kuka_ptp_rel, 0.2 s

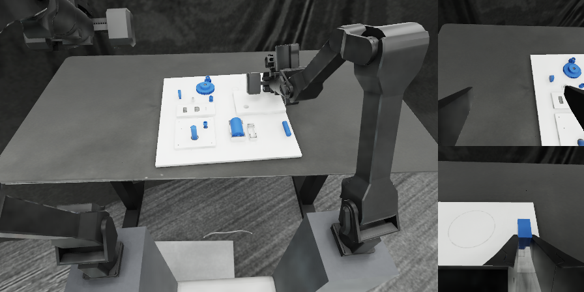R joints 9 117 55 32 8 5, 511 -190 44, 87 0 -50, 0 -100 0, 9. L joints -1 71 73 -43 0 0, 357 245 276, 75 -1 -66, -1 -100 0, 86. Camera -171 32 533, 65 -4 -76, -8 -100 -1

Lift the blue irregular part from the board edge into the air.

R: PTP_REL {A1 -0.01, A2 0.07, A3 0.09, A4 -0.21, A5 -0.03, A6 -0.02}
R: GRIP(2.8)
